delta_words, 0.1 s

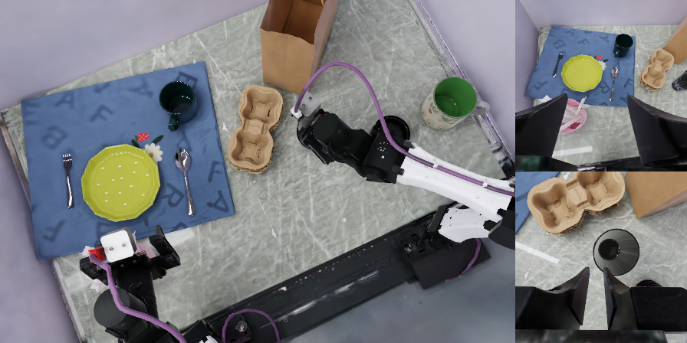R 118 1116 318, -48 73 49, 65 -8 75, 22. L -227 941 85, -27 36 89, 95 -6 31, 87. Camera 1309, -1 98 21, 100 1 0

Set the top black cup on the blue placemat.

R left 10 down 3 away 6 tipaway 3 ccw 2 close 1 L left 9 up 7 tipaway 2 cw 1 tipleft 3
